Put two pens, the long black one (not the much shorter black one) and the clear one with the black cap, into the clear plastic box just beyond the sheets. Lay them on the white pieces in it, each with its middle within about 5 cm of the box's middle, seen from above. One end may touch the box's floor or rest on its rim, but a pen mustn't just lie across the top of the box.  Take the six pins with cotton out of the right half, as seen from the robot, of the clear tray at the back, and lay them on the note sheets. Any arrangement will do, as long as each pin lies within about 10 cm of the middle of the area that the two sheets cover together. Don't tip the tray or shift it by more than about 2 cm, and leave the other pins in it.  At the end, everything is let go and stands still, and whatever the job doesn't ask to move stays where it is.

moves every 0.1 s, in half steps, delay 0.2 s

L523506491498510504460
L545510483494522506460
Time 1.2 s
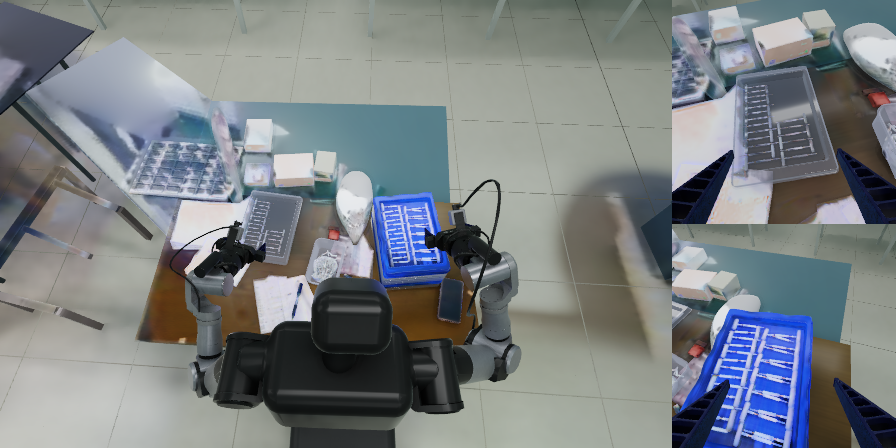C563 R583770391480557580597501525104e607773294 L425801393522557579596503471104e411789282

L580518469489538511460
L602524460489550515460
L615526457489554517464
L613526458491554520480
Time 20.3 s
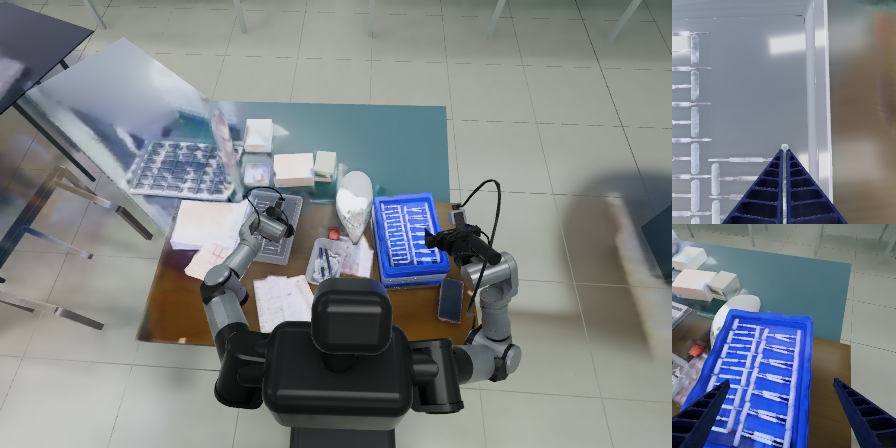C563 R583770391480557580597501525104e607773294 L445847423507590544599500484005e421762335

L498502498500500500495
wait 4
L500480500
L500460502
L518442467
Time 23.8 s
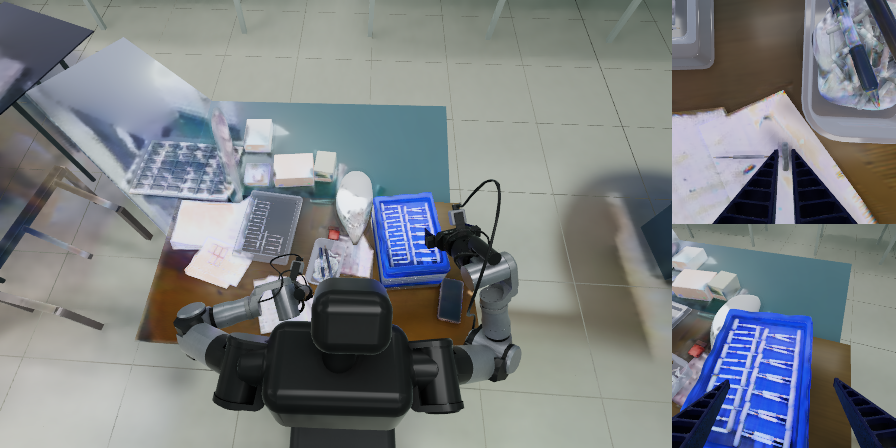C563 R583770391480557580597501525104e607773294 L465843361507590543599500483015e400772310

L423474616
L425486616
L423494614e505484520
L421496614e513492525
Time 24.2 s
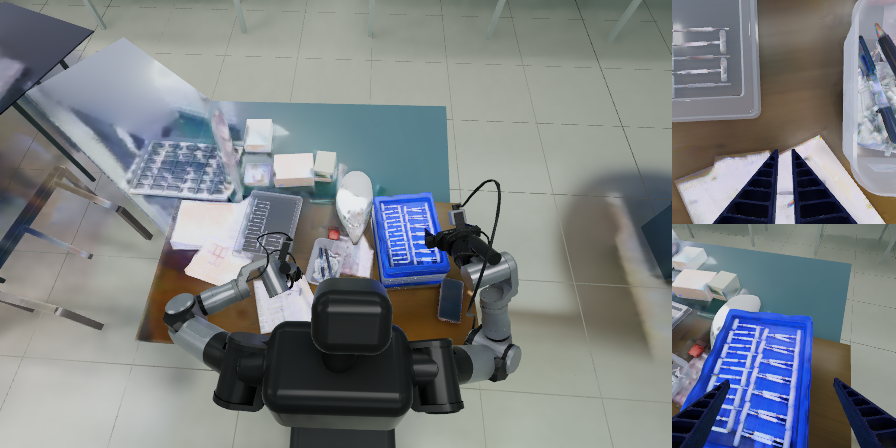C563 R583770391480557580597501525104e607773294 L456837376509590543598499482015e397764314

L425502612
L423502612
L428508606
L430512602
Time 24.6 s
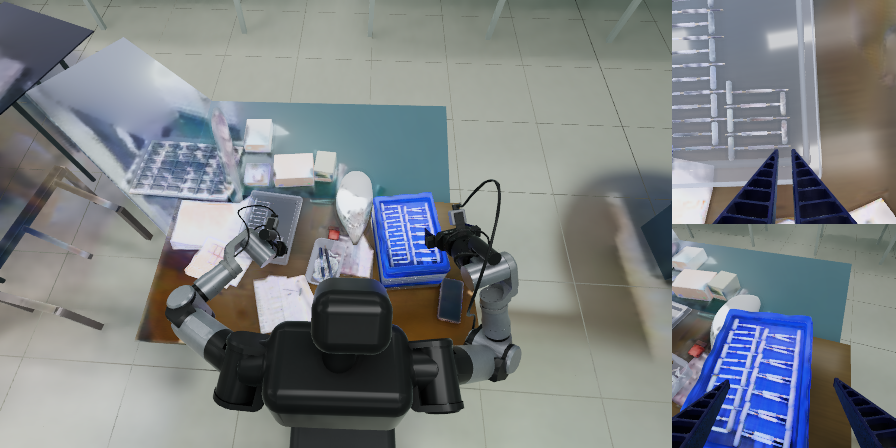C563 R583770391480557580597501525104e607773294 L441836400508590543598500481015e399761319

L450518569
L466520540500494500500
L487516515
L496504504
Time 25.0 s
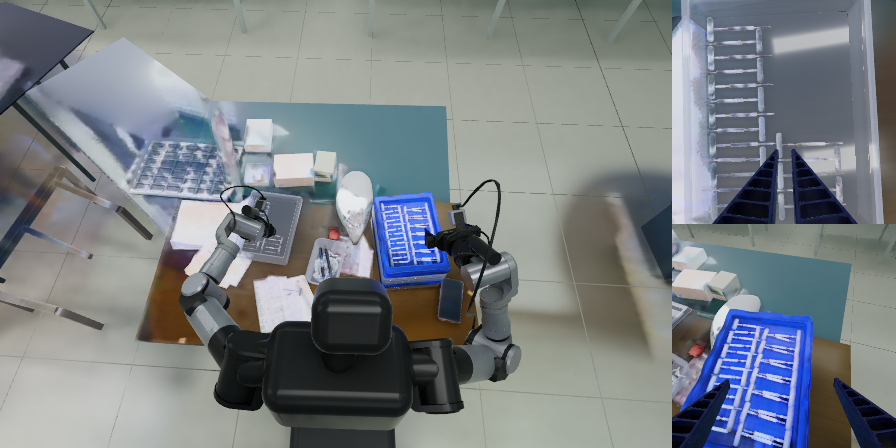C563 R583770391480557580597501525104e607773294 L428839420508590544598500482015e408760329

hold
hold
L502516500500496500500
L502530500500492500500
L500532498498494500500
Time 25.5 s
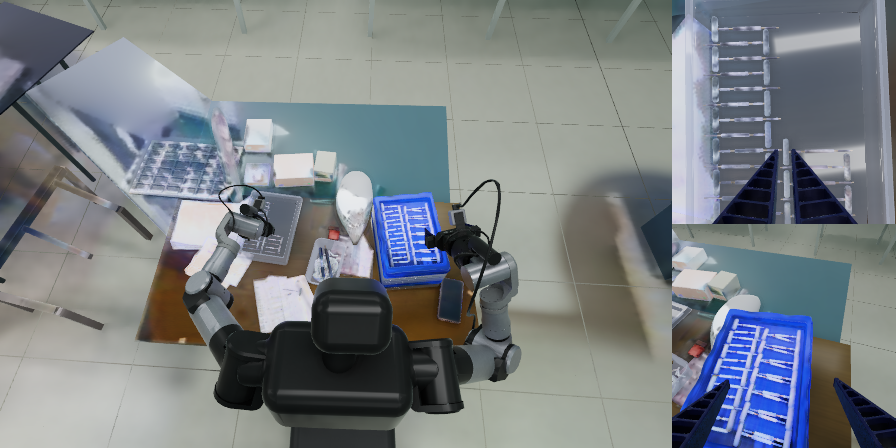C563 R583770391480557580597501525104e607773294 L427841421507590544599500484015e410760331

L496528496
L498518498
L500510498
L498506498500500500485
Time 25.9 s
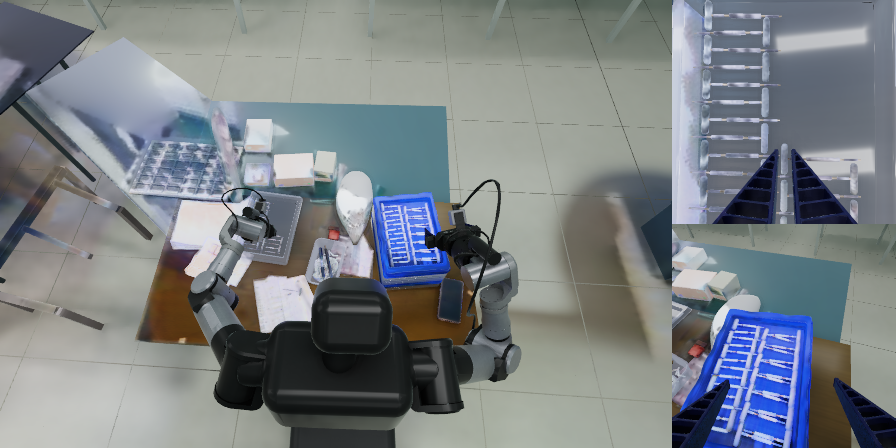C563 R583770391480557580597501525104e607773294 L427846421506590544599500487015e413762331

L498502498500500500485
L498502498500500500495
L498502498498500502495
L498502498498500502495
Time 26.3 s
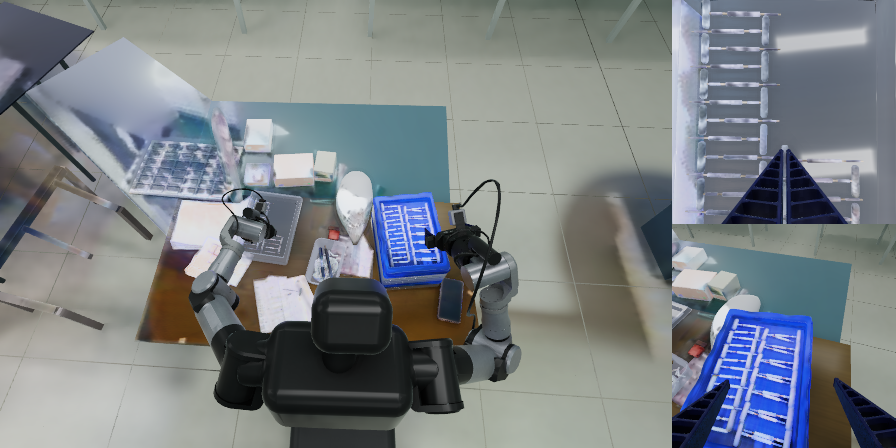C563 R583770391480557580597501525104e607773294 L427847422506590544599500487005e414763331

hold
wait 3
L500480500
L500460502
L514442467
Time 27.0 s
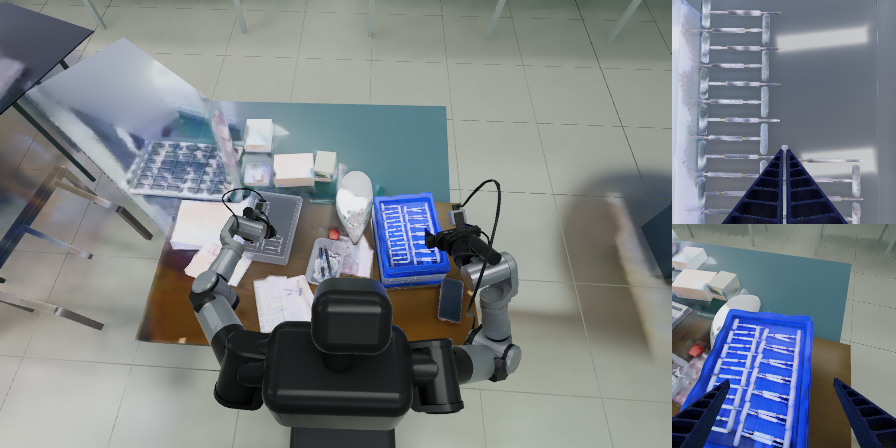C563 R583770391480557580597501525104e607773294 L427847421505590544599500487005e414763331

L530438426
L544462388502506498495
L549480373502508498495
L550494363500508500495
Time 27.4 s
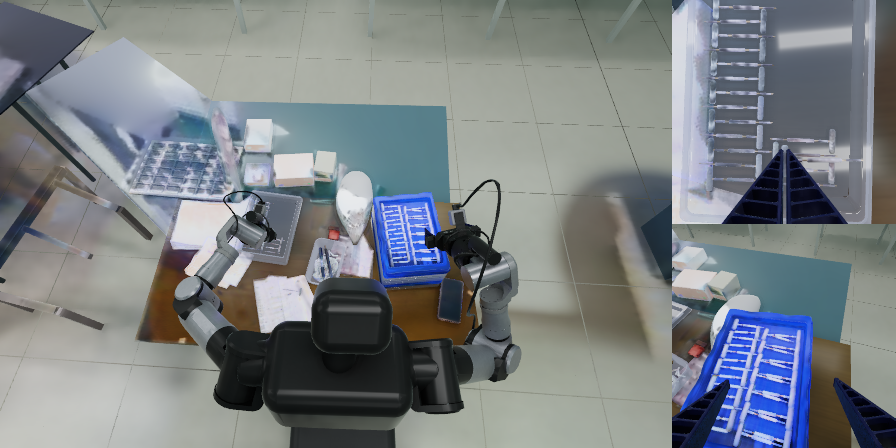C563 R583770391480557580597501525104e607773294 L430837410504590543599501489005e402759324

L550494367e460510428
L550502367e472518430
L548508369500504498495
L543528382
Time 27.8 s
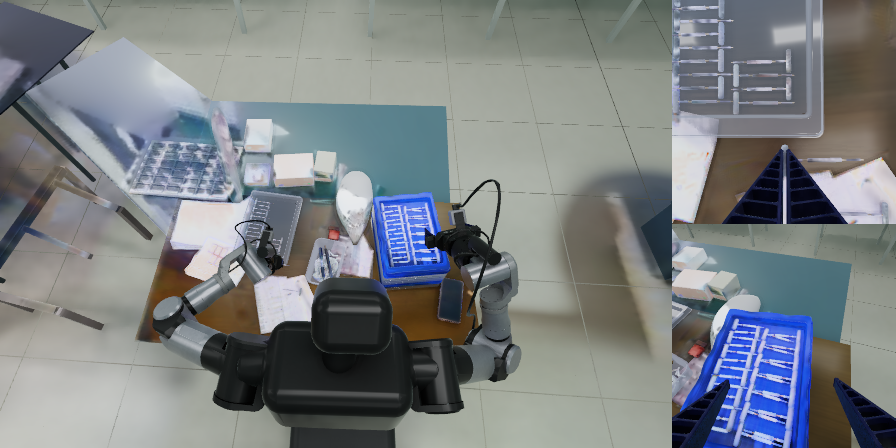C563 R583770391480557580597501525104e607773294 L438836386505590543599501486005e392759310

L538546394
L524546435
L509540475
L500522500
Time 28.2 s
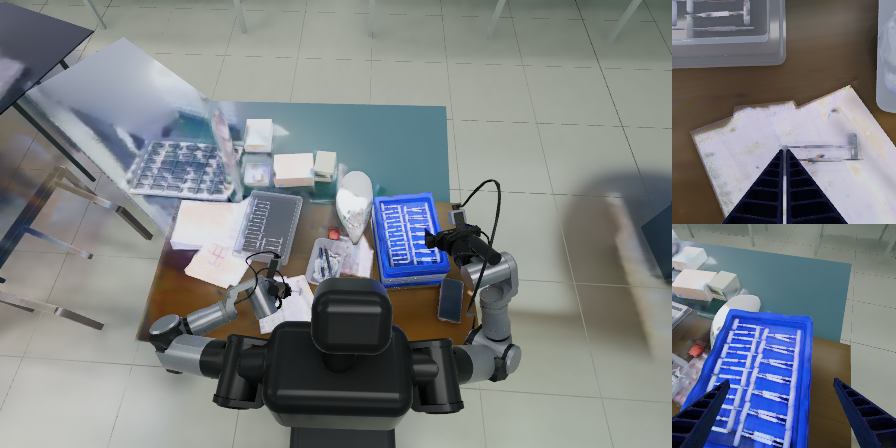C563 R583770391480557580597501525104e607773294 L447843360506590544599501484005e389765298

L500508498e503508490
hold
hold
L498498504
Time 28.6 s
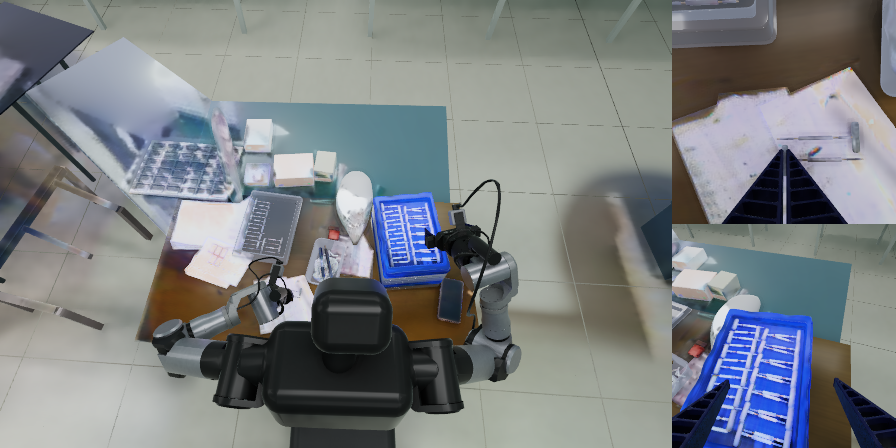C563 R583770391480557580597501525104e607773294 L448847358507590543599500484005e390767296

L498498504
L500498504
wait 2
L500496500500502500514
L500494500500502500513
L500472506500500498509
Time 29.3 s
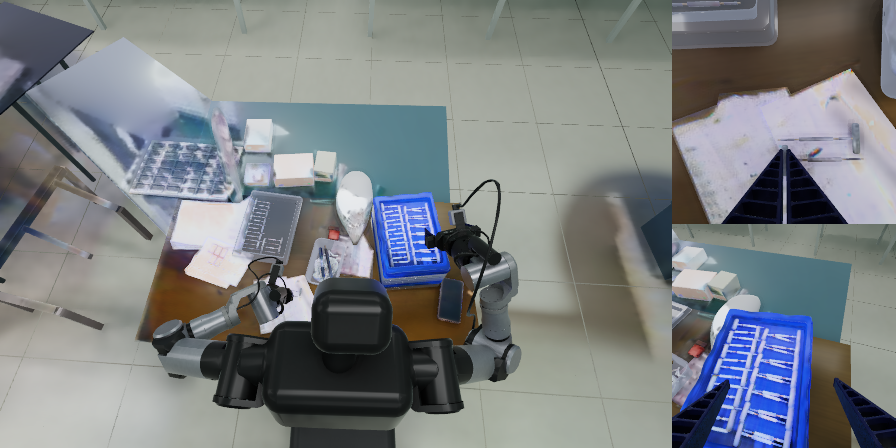C563 R583770391480557580597501525104e607773294 L447847359507590543599500484007e390767295

L501454510
L497452560500500500500
L494460604
L488472634500498502500
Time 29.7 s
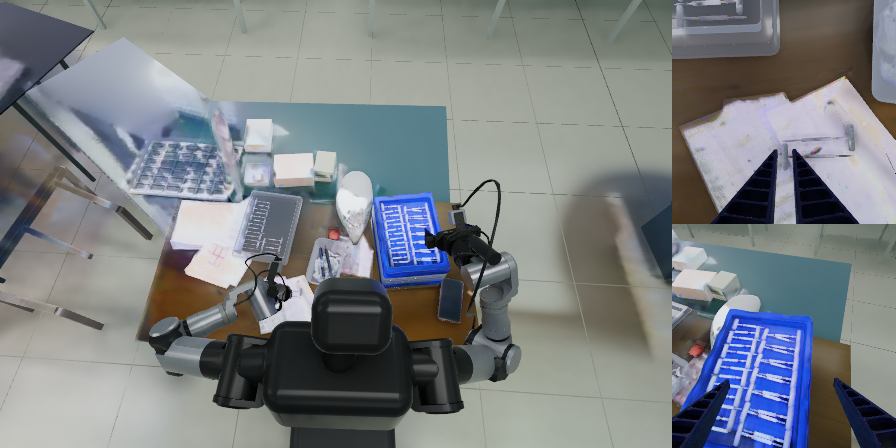C563 R583770391480557580597501525104e607773294 L447841361508591542599499483017e390765298

L490486632e550512577
L488494634496496502500e558514575
L489500630494496502500
L487506625
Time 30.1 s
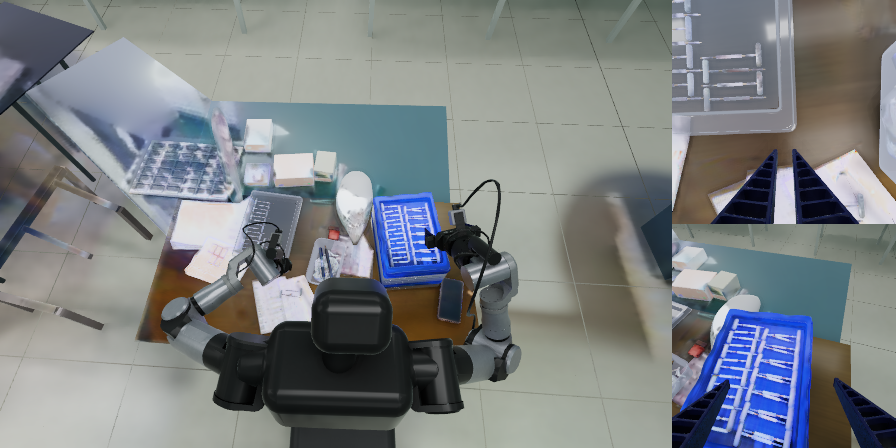C563 R583770391480557580597501525104e607773294 L446836383507591541598500482017e395765311

L487514617498496500500
L490524578
L493524544
L497518514
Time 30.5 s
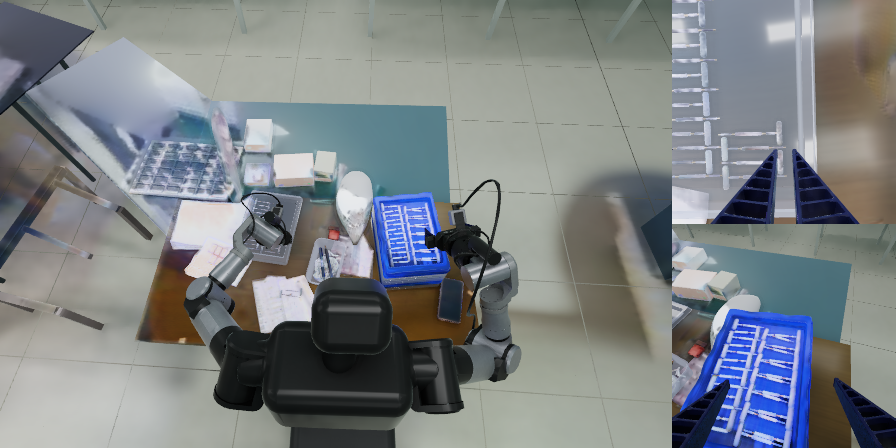C563 R583770391480557580597501525104e607773294 L444838409507592538599500483017e410764328

L500506504
hold
hold
hold
